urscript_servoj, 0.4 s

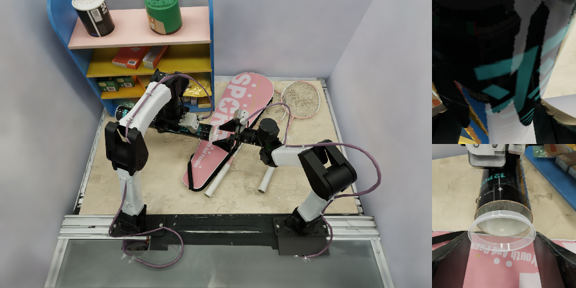R joints 29 97 39 58 -47 0, 312 7 170, 26 97 -1, 97 -26 -2, 66. L joints -22 116 110 -86 -5 84, 369 218 154, 0 9 -100, -97 25 2, 66. Camera -166 10 954, 49 0 -87, 1 -100 0
servoj([0.4975, 1.6931, 0.6744, 1.0042, -0.8178, -0.0029]) # right
rq_move(58) # right
servoj([-0.3800, 2.0238, 1.9258, -1.4979, -0.0918, 1.4614]) # left
rq_move(59) # left

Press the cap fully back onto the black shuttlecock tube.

servoj([0.5109, 1.7280, 0.6902, 1.0088, -0.7962, -0.0224]) # right
rq_move(178) # right
rq_move(180) # left
